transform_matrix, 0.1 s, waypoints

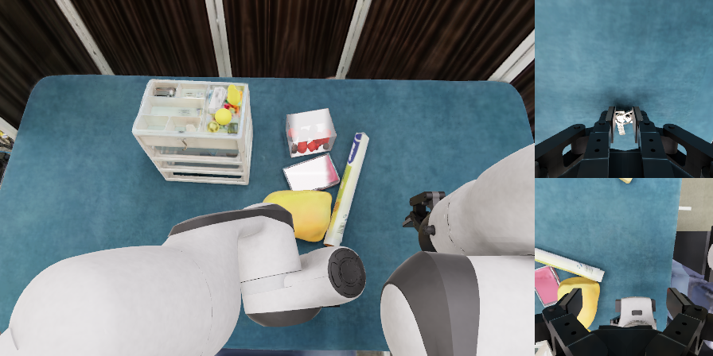R 327 -253 317, 0 0 -100, -100 0 0, 85. L 299 -45 27, 0 31 -95, -100 -1 0, 18. Camera 247 -34 858, 35 0 -94, 0 -100 0
right matrix: 0.003 -1.000 -0.005 0.327 -1.000 -0.003 -0.005 -0.253 0.005 0.005 -1.000 0.317; gripper: 0.085
left matrix: 0.012 -1.000 -0.001 0.299 -0.950 -0.012 0.311 -0.045 -0.311 -0.003 -0.951 0.027; gripper: 0.018

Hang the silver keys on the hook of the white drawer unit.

left matrix: -0.002 -1.000 0.002 0.301 -0.953 0.003 0.303 -0.049 -0.303 -0.001 -0.953 0.072; gripper: 0.000
